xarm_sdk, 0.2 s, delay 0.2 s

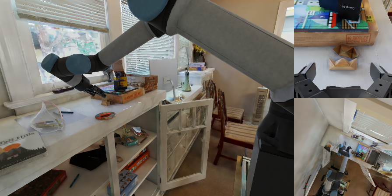R 794 48 70, 1 -74 -67, -100 -1 0, 85. Camera 134 534 270, 54 -79 -28, -83 -56 -4
arm.set_servo_cartesian([794.3, 48.2, 69.9, -179.7, -48.0, -89.5])
arm.set_gripper_position(848)

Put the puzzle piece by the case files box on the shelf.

arm.set_servo_cartesian([794.9, 48.5, 65.6, -180.0, -48.1, -89.4])
